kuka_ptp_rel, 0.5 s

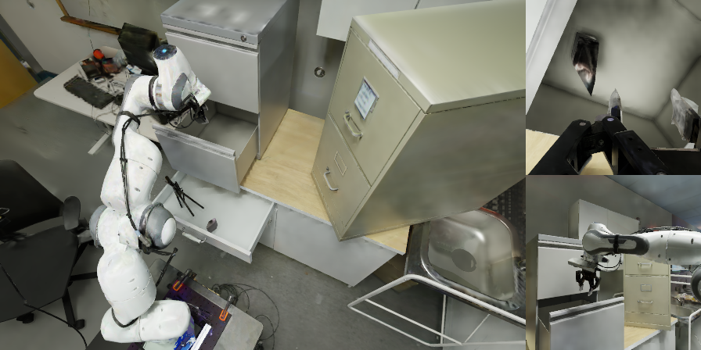R joints 33 22 -15 -61 2 99 75, 680 260 381, 31 4 -95, 78 57 27, 47. Camera 102 -346 1116, 49 28 -82, 50 -87 0

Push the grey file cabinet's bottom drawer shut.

PTP_REL {A1 5.81, A2 -19.53, A3 2.95, A4 -25.91, A5 -13.08, A6 13.98, A7 2.39}
GRIP(21.8)
